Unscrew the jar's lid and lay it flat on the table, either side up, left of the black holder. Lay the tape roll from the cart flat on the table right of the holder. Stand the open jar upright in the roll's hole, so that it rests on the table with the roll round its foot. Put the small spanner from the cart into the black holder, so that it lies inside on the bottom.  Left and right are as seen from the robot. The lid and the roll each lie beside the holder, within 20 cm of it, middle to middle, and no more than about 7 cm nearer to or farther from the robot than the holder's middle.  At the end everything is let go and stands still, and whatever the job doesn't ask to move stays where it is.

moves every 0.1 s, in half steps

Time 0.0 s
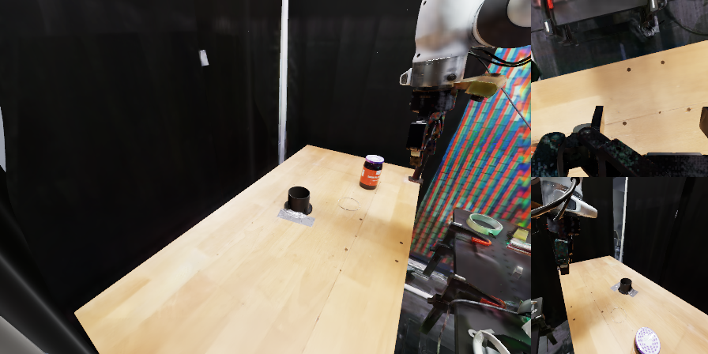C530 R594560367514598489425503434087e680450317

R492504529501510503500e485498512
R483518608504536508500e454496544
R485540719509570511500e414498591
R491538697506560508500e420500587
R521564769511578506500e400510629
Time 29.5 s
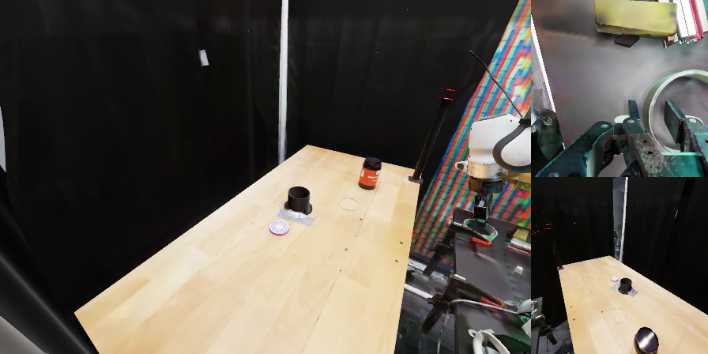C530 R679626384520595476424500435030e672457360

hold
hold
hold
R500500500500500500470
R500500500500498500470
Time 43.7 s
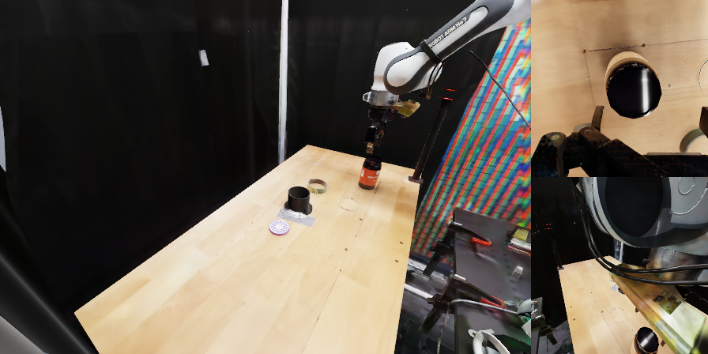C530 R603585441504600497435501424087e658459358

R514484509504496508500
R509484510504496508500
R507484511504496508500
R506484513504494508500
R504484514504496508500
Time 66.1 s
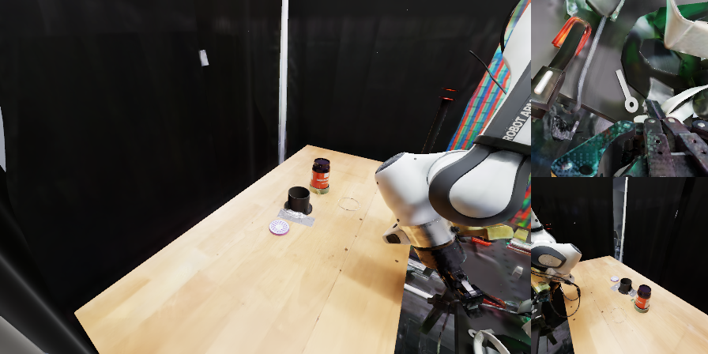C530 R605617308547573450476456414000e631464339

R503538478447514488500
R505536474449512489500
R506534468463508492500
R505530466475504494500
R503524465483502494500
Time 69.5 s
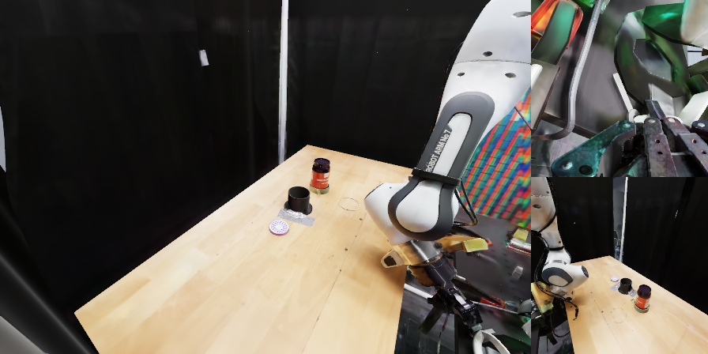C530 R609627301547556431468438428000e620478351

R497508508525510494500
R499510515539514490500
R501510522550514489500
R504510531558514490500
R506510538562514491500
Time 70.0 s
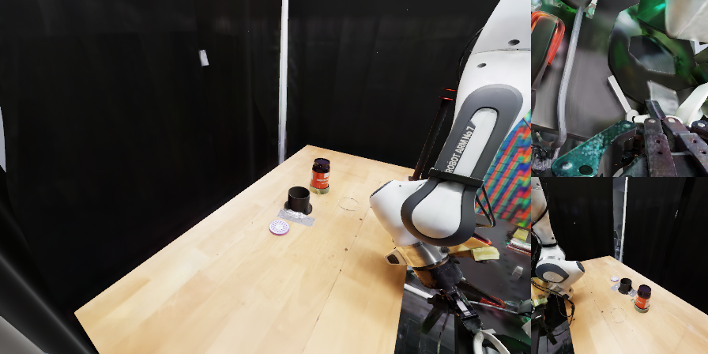C530 R608627301547564439458455421000e621474345

R508510545562512491500
R510510552560510491500
R514510553547506493500
R514508551533504496500
R516506547522502497500
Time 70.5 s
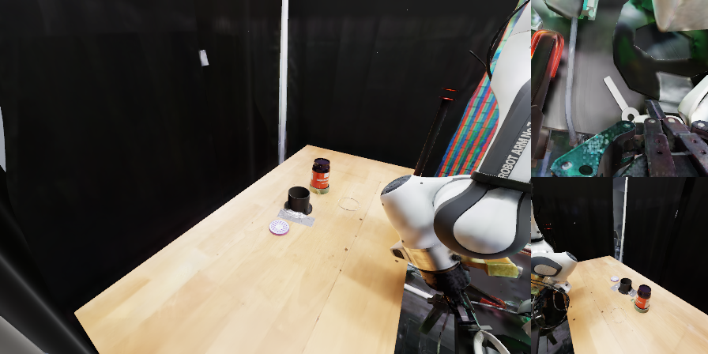C530 R608628304547576454452477415000e624469337

R518502542514502496500
R518488534511500498500
R518478527509498497500
R516470533520502496500
R513460538532506498500
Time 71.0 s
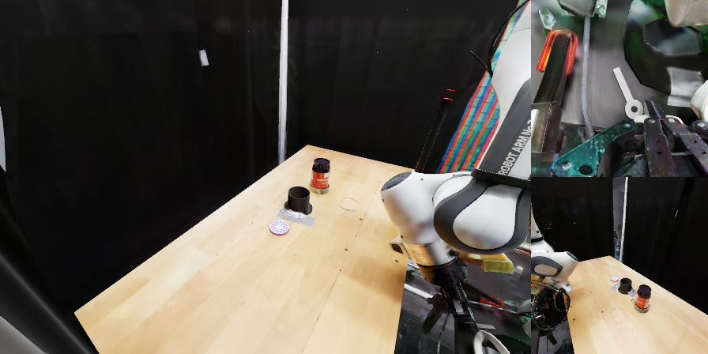C530 R608627308546577456451482415000e626468336

R511452544540508499500
R511448544545508498500
R512456534534506499500
R513466525523504499500
R516478520515502499500
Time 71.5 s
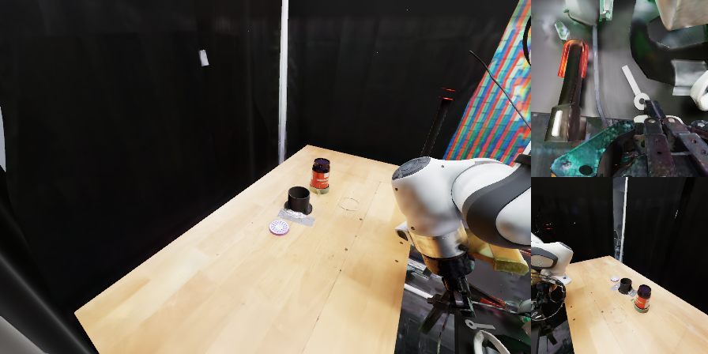C530 R607622311545584468447496415000e633462332

R516486520511500499500
R515490518509500499500
R513492517509500499500
R511490512507500498500
R508492507
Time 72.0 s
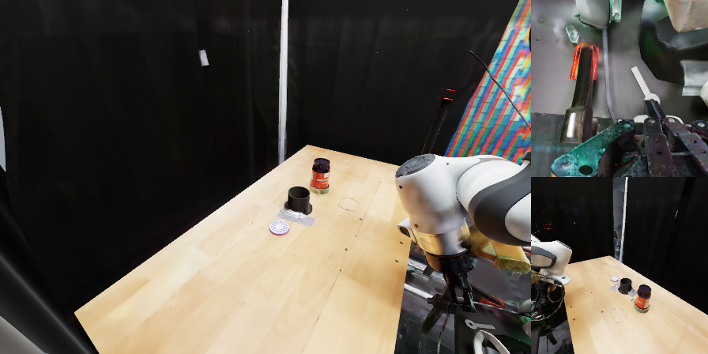C530 R609621314545584471446499416000e635461331

R503494503
R502496501
hold
hold
hold
hold
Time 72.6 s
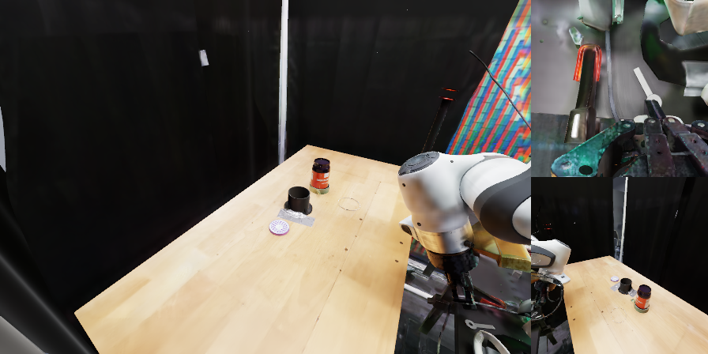C530 R609620314545585472447500416000e636460331

R506502496499484502515
R509502492498470506515
R512502489499460508512
R511502485496454511500
R511504485496450513500
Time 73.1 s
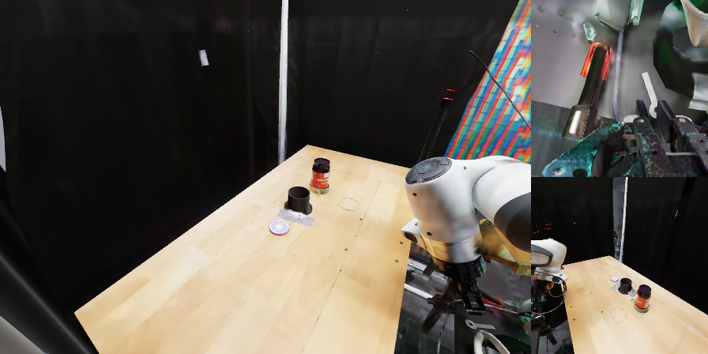C530 R611621313548586481463500407015e636460329

R511504487496448513500
R511504487496448513500
R509506486495448515500
R511508487495452515500
R513512485496454513500
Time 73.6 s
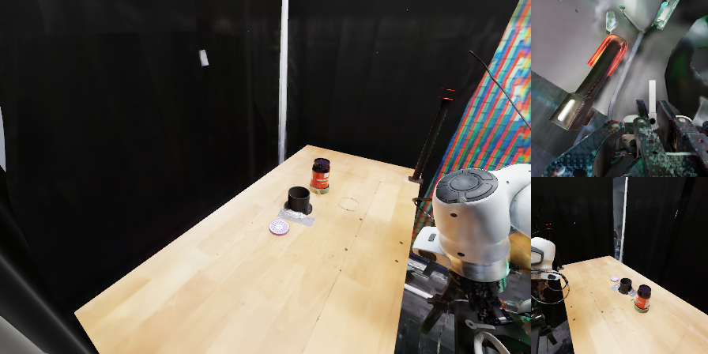C530 R613622312545589496493499400015e637459326

R515518488495468509500
R515524488496480507500
R510524491494490504500
R508526490495494503500
R506528489495494503500
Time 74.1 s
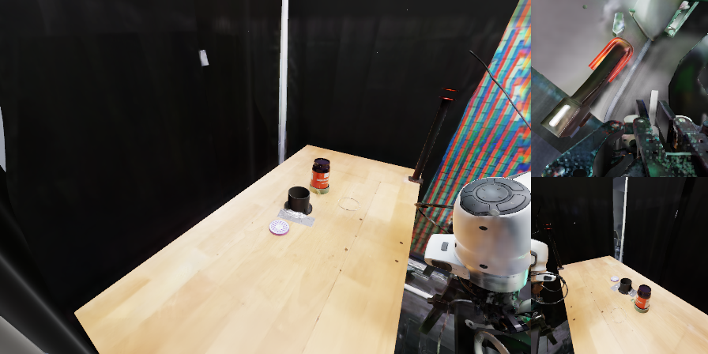C530 R616624311543590500503499400015e637459325

R504528489496496501500
R504528489496496501500
R501528490
R499528491
R498528493
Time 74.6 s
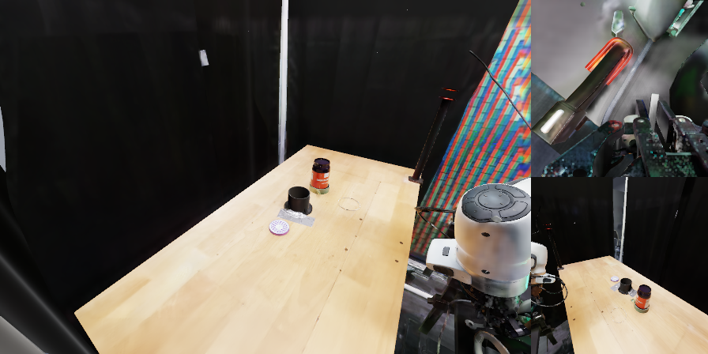C530 R617627310543590500504498400015e635461325

R496524492
R496520494
R494518494
R494516494
R494516494
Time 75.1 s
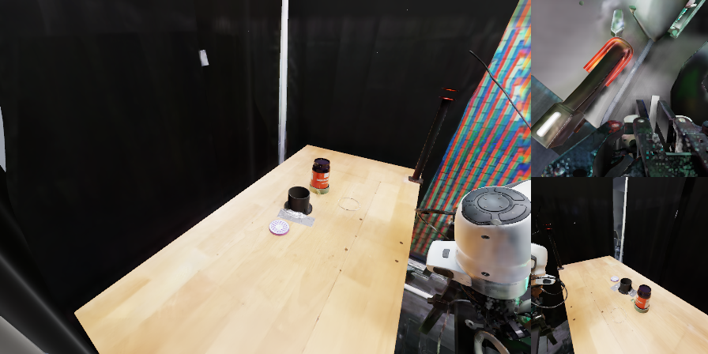C530 R618628310543590500504498400015e634461325

R494514494
R493514496
R495510496
R495510496
R495510496
R495510496
R495510496
R495510496
R495510496
R495510496
R495510496
R495510496
R495510496498500499485
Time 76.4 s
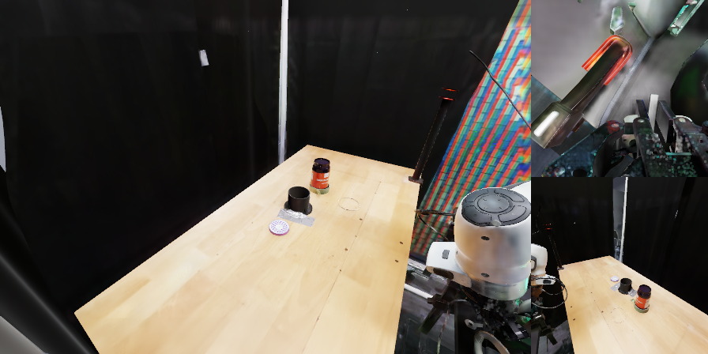C530 R618628310542591500504497400014e633462325

R495510496498500499485
R495510496498500499487
R496510494498500499493
R496510494498500499493
R496510494498500499493
R496510494
R496510494
R496510494
R496510494
R491494495
R485480495
R475452498
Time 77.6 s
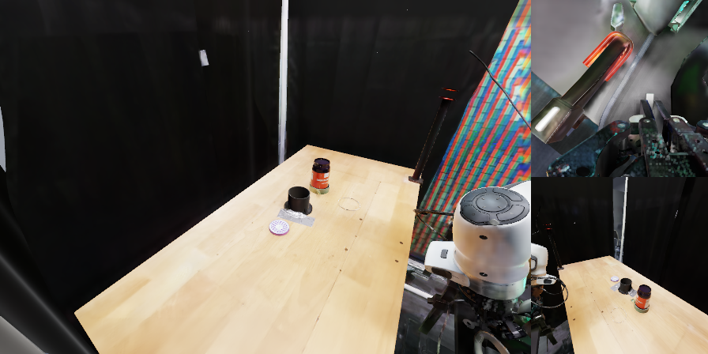C530 R616628310542591499504498400007e634461325

R468426500
R467396510
R468374521
R472364539
R478364554
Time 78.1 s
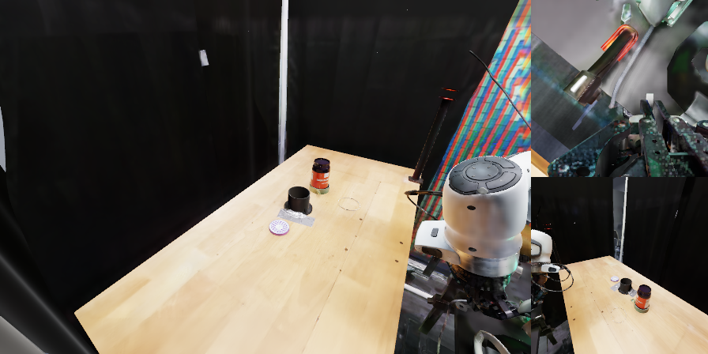C530 R608614314543590501505499400007e644456324

R492398542
R502432524
R513462506494500498493
R518478498492500497493
R518482496493500496493
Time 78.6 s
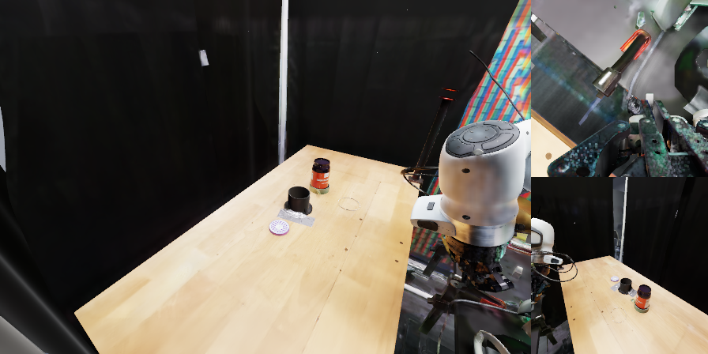C530 R606606318542591501505499400007e653453324

R518482498494502498493
R513482500
R508486501
R504490499
R503494499
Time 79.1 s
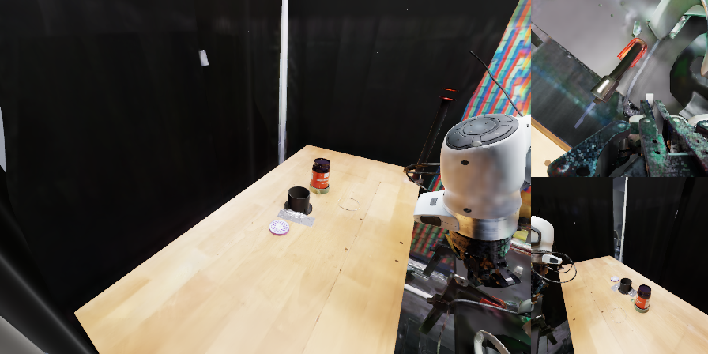C530 R608603318542591499504497400007e656452324

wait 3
R498504499
R498504499
R498504499
R498504499
R498504499
R498504499
R498504499
R487502502e486504504
R454500510499508504493e474506508
R405496525499516510493e454512518
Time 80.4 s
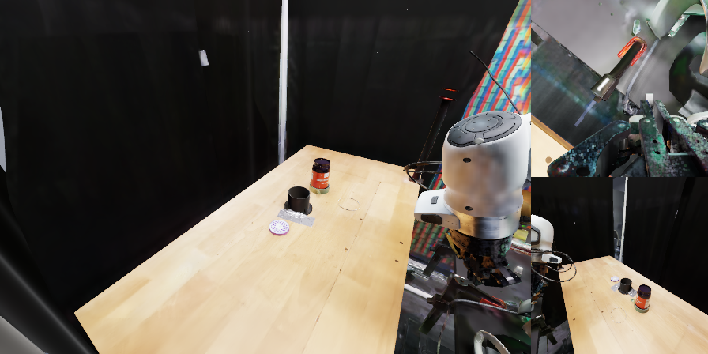C530 R606602318541591498503497400007e656452325

R350494551499528515493e431522530
R303494584500540519493e408532543
R271496621501548523493e389544555
R257502663504554525493e378556569
R324510627505540516493e402548553
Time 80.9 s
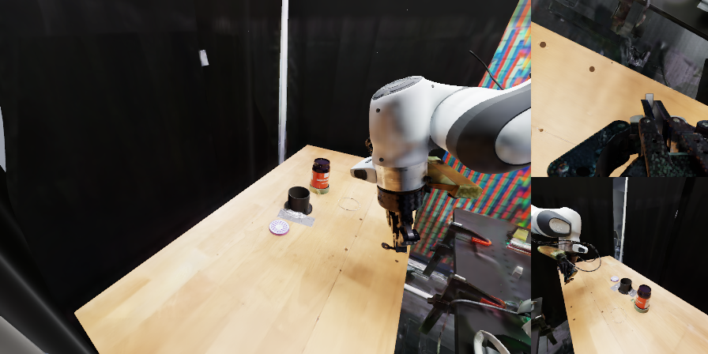C530 R571597337525596490480495402007e645456332

R329514651507542517493e402556560
R329512681511546518493e404564565
R322504729516552522493e406574574
R370508680514540515493e426560557
R387510692515538513493e430566559
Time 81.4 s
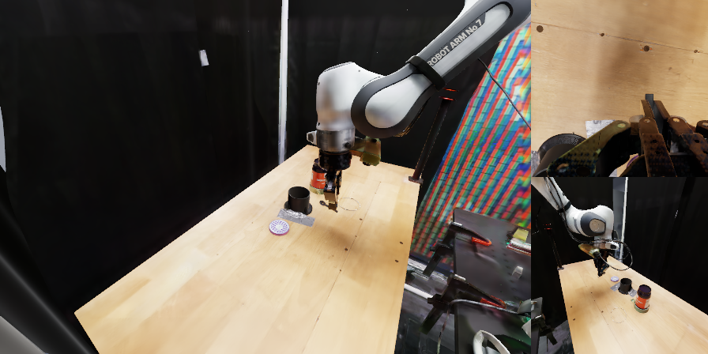C530 R545596372509599490455496411007e632465343

R402512691517538512493e436568559
R408506697519536513493e441568556
R427506680517532512493e449564552
R448510635515522507493e460552537
R464512576511514504493e471536522
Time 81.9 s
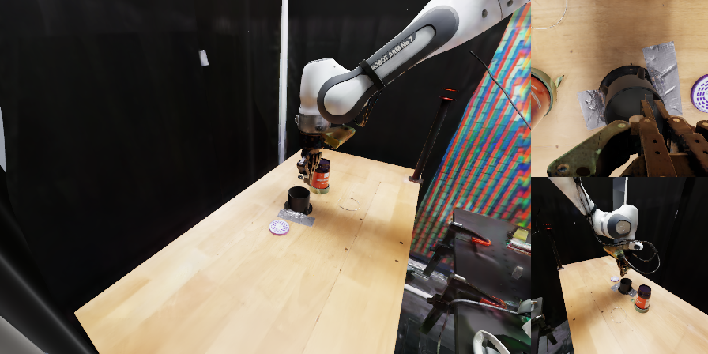C530 R533595402501600497439498421007e625473352

R474512533508508501493
R481510513506504500493
R485508508506502500493
R489508507506502500493
R489508507507502498493
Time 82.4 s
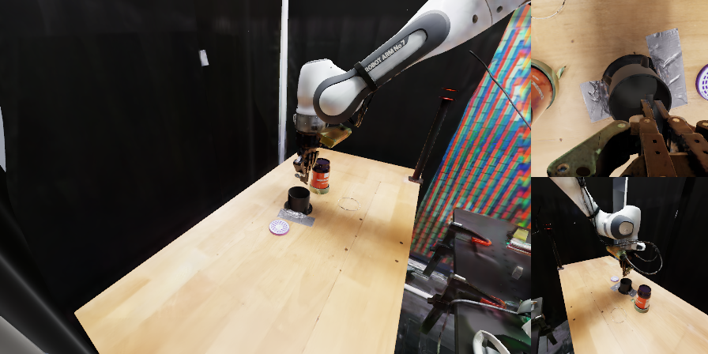C530 R531595404500600497437498422007e624475353

R491508508507502498493
R494508506
R497506508
R501502509
R504498508
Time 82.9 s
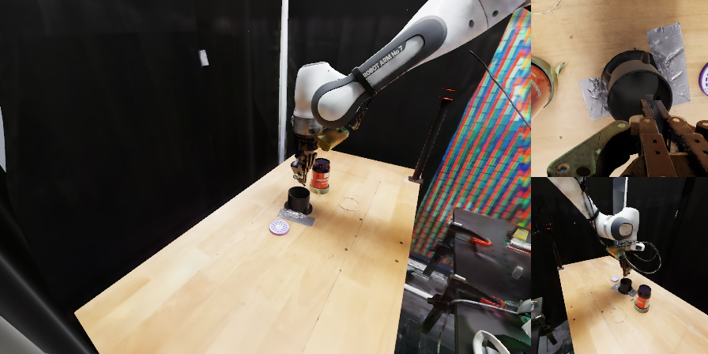C530 R530597405500600500437500423007e622476353

R503496503
R502498501
hold
R503498497
R503498497
R503498499
R503498499
R503498499
R503498499
R503498499
R503498499
R503528499
R503558499
R502578501
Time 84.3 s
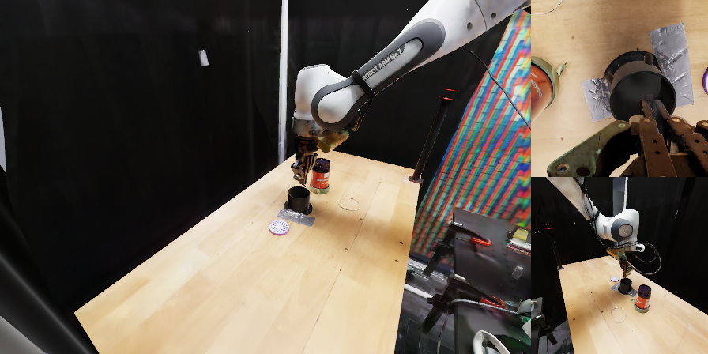C530 R531599405501600500437501423007e622477354

R499570502
R497566503
R495556503
R493550502
R493544502
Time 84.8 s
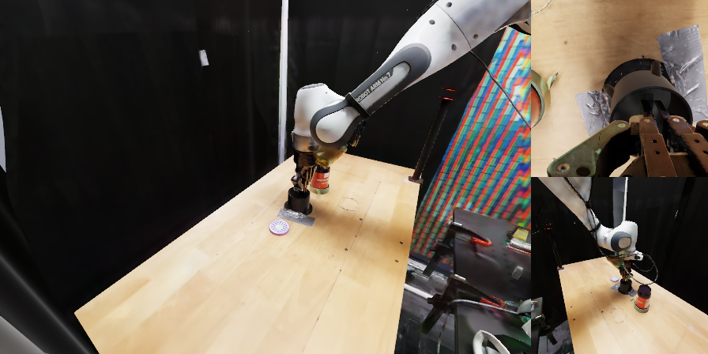C530 R531610405501600500437501423007e618482355

R492536504
R491532503
R491528503
R491528503
R491528503
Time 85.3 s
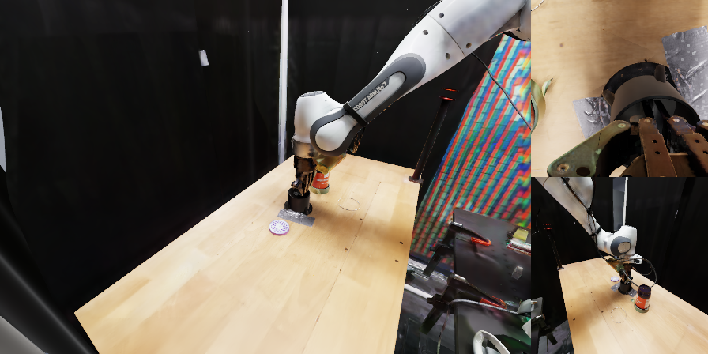C530 R532615405501600500437501423007e617484356

R489528502
R489524502
R488518504
R488512504
R488510504
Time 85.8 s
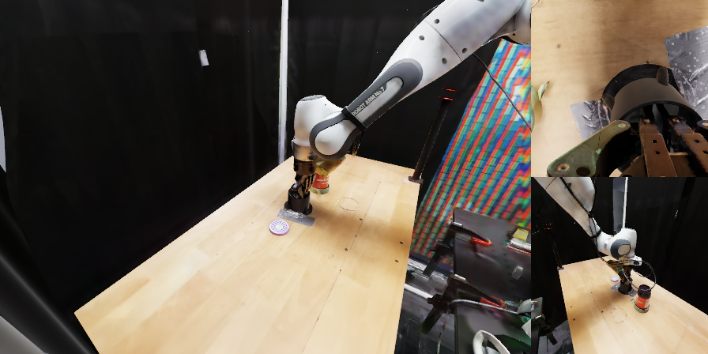C530 R532617405501600500437501423007e616485356

R489508502
R491510503
R491508501
R494508500
R496504501
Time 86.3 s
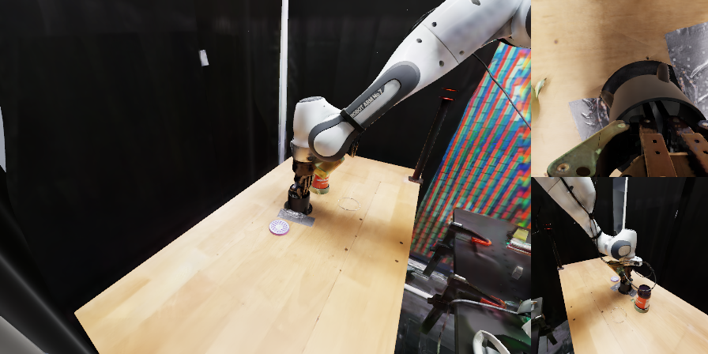C530 R531618406501600501437501423007e616486357

hold
hold
hold
hold
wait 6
R501498498497500501514
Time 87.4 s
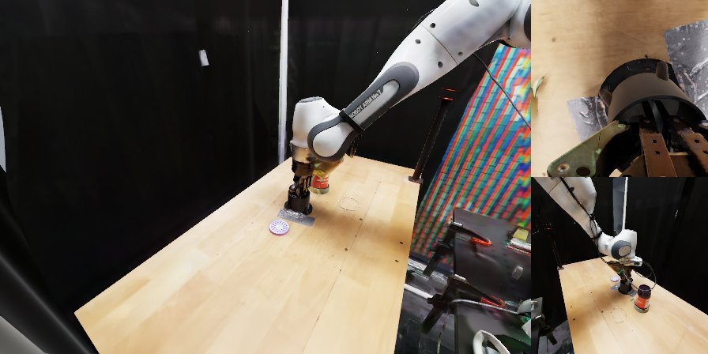C530 R530618406500600500436501423007e615487357

R503498499497500501509
R503498499498498499509
hold
hold
hold
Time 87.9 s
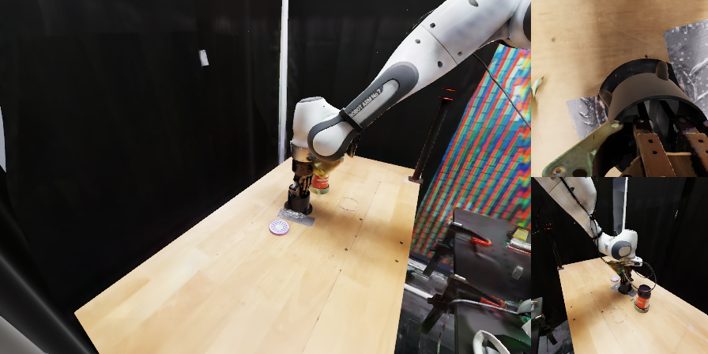C530 R530618406500600500437500423016e616486357

hold
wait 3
R503466499
R503432499
R502392501
R503364499
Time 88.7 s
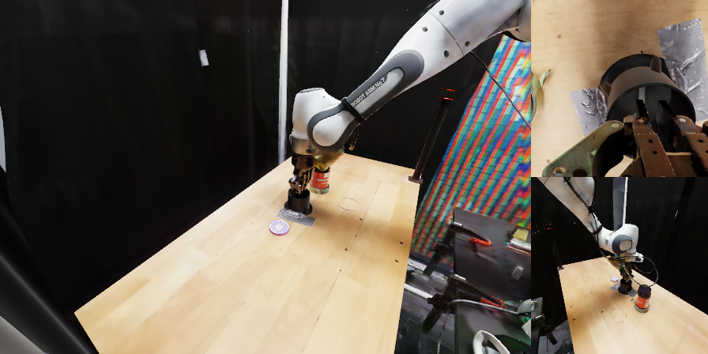C530 R529610406500600499437500422016e618483356

R507350498
R509348499
R511396498
R511444499
R510488501
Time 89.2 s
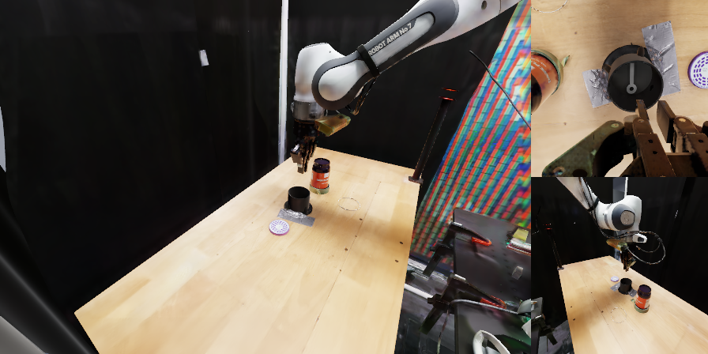C530 R529587405500600499437499422016e625473352

R510510501
R508514503
R505512504
R503508505
R500506506
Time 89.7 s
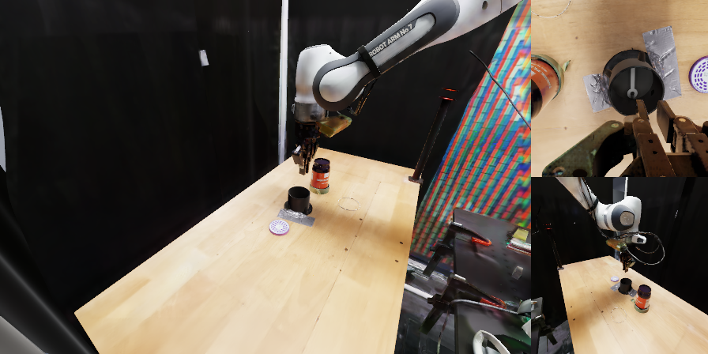C530 R531588405501600498437499422016e625473352

R499504508
R497502508
R496502505
R496500505
R495500503
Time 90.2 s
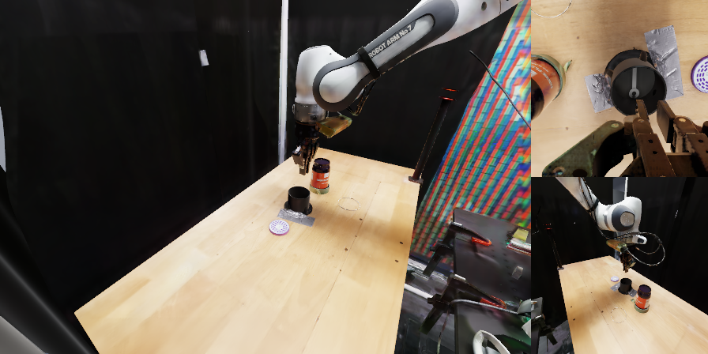C530 R531588405501600499437499422016e625473352

R497500503
hold
hold
hold
hold
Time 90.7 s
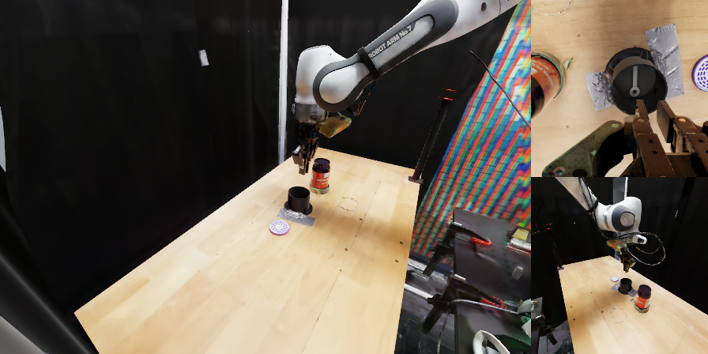C530 R530588406500600499437500422016e625473352

hold
hold
hold
hold
hold
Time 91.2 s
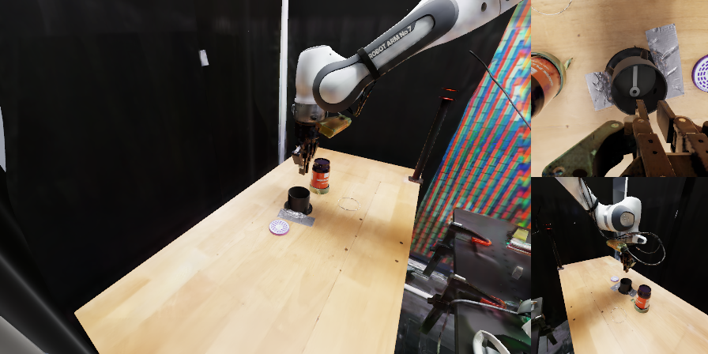C530 R530588406501600500437500422016e625473352

hold
hold
hold
hold
hold
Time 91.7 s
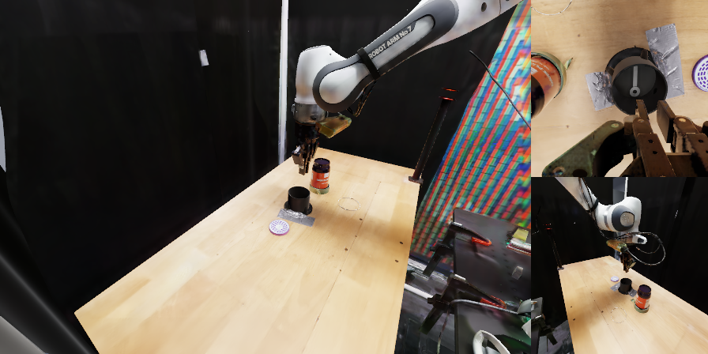C530 R530588406501600500437500422016e625473352

done
